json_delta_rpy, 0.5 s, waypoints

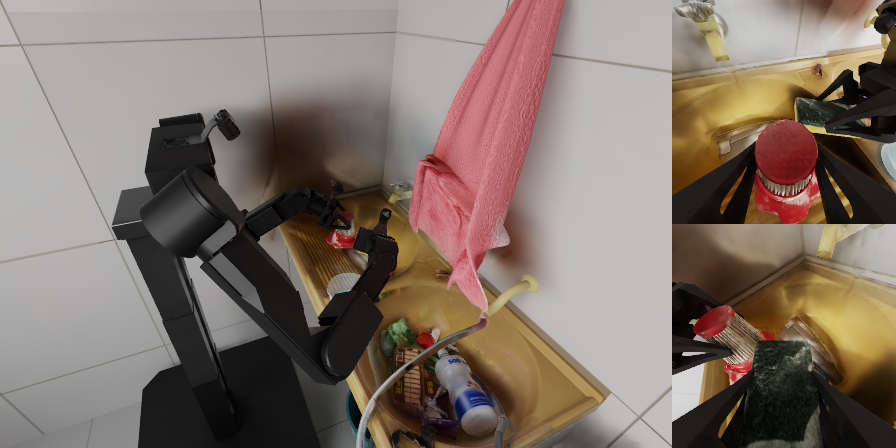R 454 -17 85, 22 84 -49, 85 -41 -33, 59. L 416 69 110, 77 -36 -52, -38 -92 7, 57. Camera 53 -731 702, 31 76 -56, 93 -38 0

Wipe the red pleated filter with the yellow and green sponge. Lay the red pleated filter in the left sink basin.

{"right": {"position": {"x": 42.0, "y": -42.6, "z": -37.8}, "rotation": {"roll": -8.0, "pitch": -14.2, "yaw": 1.8}, "grip": 0.46}, "left": {"position": {"x": 29.3, "y": 8.5, "z": -72.1}, "rotation": {"roll": 5.9, "pitch": 16.3, "yaw": 8.8}, "grip": 0.46}}
